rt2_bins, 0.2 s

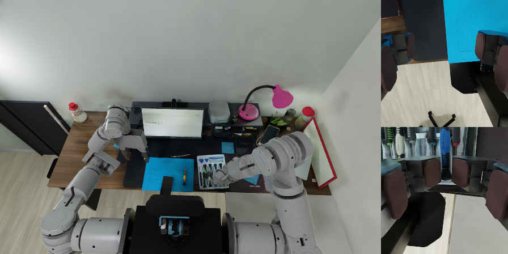R 373 -232 43, 18 2 -98, 7 -100 -1, 18. L 440 270 207, 0 0 -100, -13 -99 0, 97. Camera -104 -39 1334, 57 1 -82, 3 -100 1

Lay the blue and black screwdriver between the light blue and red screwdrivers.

0 128 128 128 128 128 128 210 128 128 128 128 128 128 19
